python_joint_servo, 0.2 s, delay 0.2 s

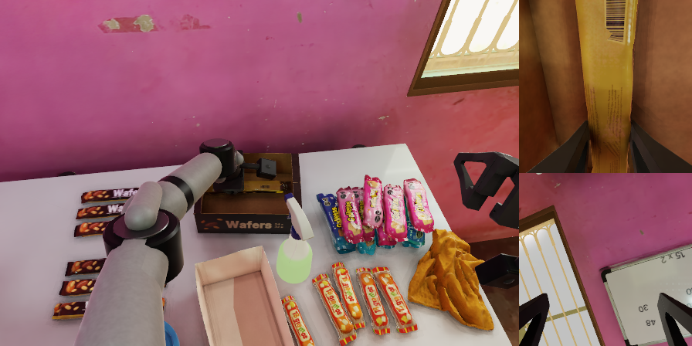R joints 39 64 126 -141 14 -51 -72, 281 -266 415, 92 2 -39, 12 93 34, 89. L joints -67 2 -76 -39 2 17 -52, 604 52 25, 21 -7 -97, -97 14 -22, 32. Camera 11 62 778, 64 -8 -77, -13 -99 0
right.servo_j([0.689, 1.121, 2.195, -2.459, 0.249, -0.894, -1.261])
right.gripper.move(0.089)
left.servo_j([-1.165, 0.037, -1.319, -0.683, 0.026, 0.302, -0.902])
left.gripper.move(0.032)

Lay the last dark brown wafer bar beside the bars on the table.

right.servo_j([0.691, 1.112, 2.191, -2.460, 0.242, -0.903, -1.254])
left.servo_j([-1.162, 0.149, -1.263, -0.727, 0.116, 0.170, -0.906])
left.gripper.move(0.028)
